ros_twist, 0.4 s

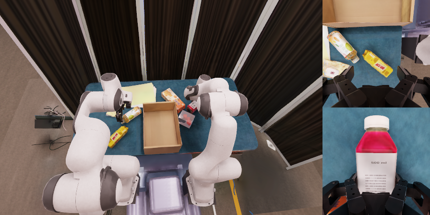R 582 -275 40, 0 0 -100, -73 -68 0, 59. L 321 260 295, -4 -2 -100, -100 -5 4, 85. Camera -196 33 1198, 54 -1 -84, 1 -100 2

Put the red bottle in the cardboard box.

right_twist: {linear: {x: -0.004, y: -0.014, z: 0.120}, angular: {x: 0.00, y: 0.00, z: 0.00}}
right_gripper: {position: 0.019}
left_twist: {linear: {x: 0.000, y: 0.000, z: 0.000}, angular: {x: 0.00, y: 0.00, z: 0.00}}
left_gripper: {position: 0.085}
